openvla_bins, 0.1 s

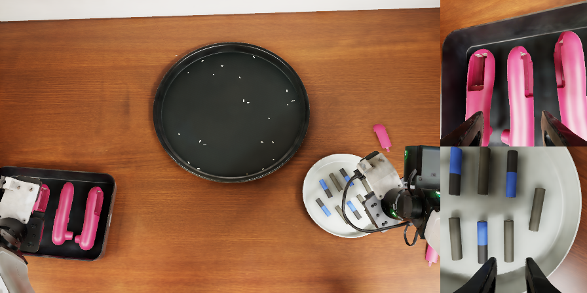R 311 110 876, -9 7 99, 86 -50 11, 22. L -385 132 853, -16 -21 96, 95 22 21, 44. Camera 925, -3 -37 -93

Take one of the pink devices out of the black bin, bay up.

128 130 131 126 128 128 59 130 130 131 127 129 128 117
